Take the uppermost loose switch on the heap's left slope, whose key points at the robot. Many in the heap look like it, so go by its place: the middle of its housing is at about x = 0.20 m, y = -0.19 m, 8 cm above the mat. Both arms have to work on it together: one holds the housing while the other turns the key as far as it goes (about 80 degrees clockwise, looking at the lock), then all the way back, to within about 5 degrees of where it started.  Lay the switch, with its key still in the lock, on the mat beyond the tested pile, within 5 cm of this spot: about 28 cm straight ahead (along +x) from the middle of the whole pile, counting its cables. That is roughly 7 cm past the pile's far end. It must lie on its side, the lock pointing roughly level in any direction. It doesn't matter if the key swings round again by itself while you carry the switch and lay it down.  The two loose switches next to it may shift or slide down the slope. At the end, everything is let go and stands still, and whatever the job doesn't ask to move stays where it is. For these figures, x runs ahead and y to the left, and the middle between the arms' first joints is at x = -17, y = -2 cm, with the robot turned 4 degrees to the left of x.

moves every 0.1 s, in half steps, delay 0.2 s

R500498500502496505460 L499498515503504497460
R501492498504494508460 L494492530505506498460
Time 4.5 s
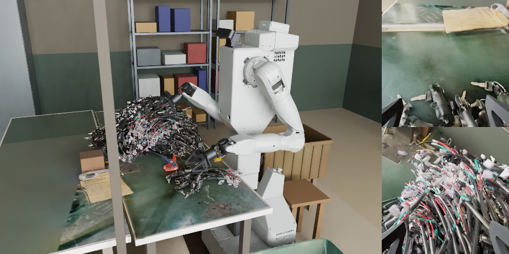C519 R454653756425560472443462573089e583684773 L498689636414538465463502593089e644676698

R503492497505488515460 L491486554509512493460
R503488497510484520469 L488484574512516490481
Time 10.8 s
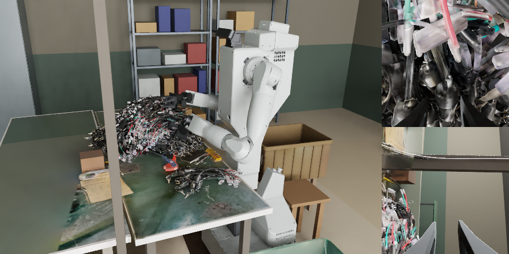C519 R457640752435502424499400498023e588672836 L482694751466571561526444579035e568667633

L492502504499500502465
L495500502499500502465
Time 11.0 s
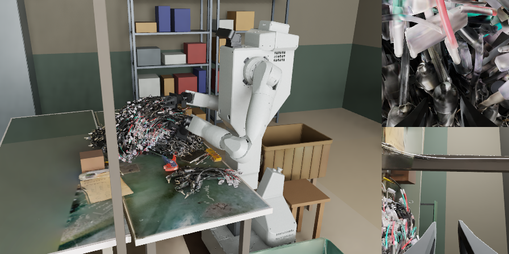C519 R457640752435502424499400498023e588672836 L481695752466571561526444579035e566666633

L497500503499500502476
L497502503500500500477
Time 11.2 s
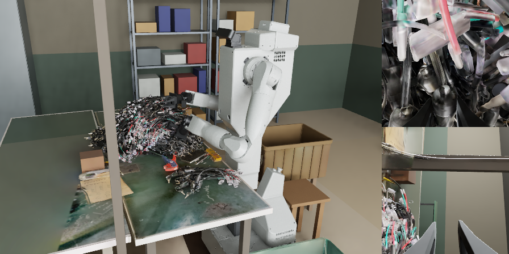C519 R457640752435502424499400498023e588672836 L481695751466572561526445579025e566666633

L497502503500500500477
L497502503500500500477
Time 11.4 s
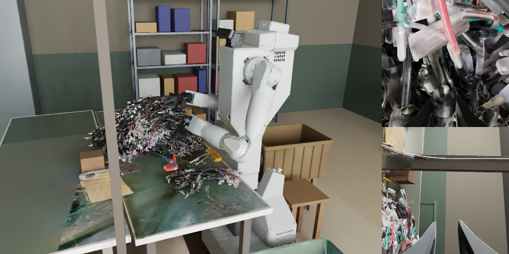C519 R457640752435502424499400498023e588672836 L481695751466572561526445579024e566666633

L497500503
L497502503
L497502503
L497500503
L497500503
L497502503
L497502503
L497500503
L497496501
L499490497
L506478489
L511466483
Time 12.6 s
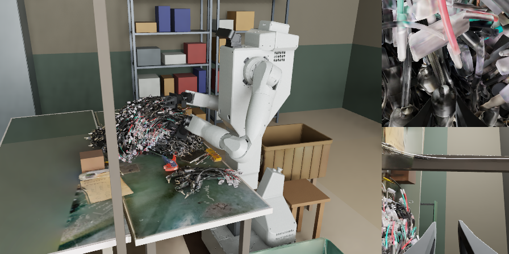C519 R457640752435502424499400498023e588672836 L481695751466572561526445579024e566666633

L513452475
R501500498 L514446467e500470458
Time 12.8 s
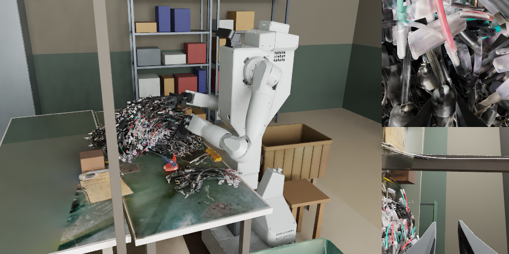C519 R457640752435502424499400498023e588672836 L482693751466572561526445580024e566665632

R508504488503502503500 L512442460504498499490e505466451
R518508479506502506500 L502440448506494500490
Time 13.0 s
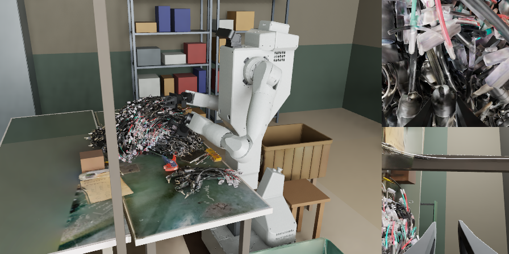C519 R457640752435502424499400498023e588672836 L483689748466572560525445580024e566664629

R518506479504502506500 L495456454506492500490
R524510475506504508500 L494462451507488498490
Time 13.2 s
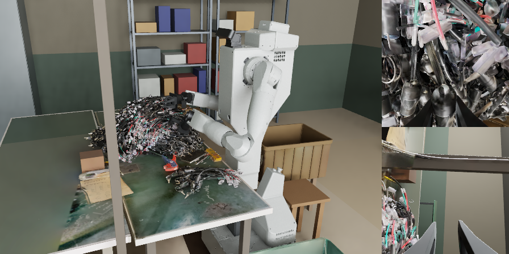C519 R458640751435503424501400495023e588672836 L484684744466571562525443579024e567661625

R529514466509506512500 L491460448510484495490
R538516458509504512500 L485454441514482497490
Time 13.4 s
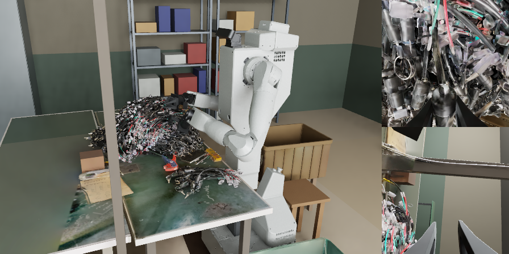C519 R460641749435502424504400493023e590672835 L483680739464570562522442579024e569658621

R538516460509506512500 L485460435512482496490e529470455
R535516462509508512500 L489466435512482496490e531468456
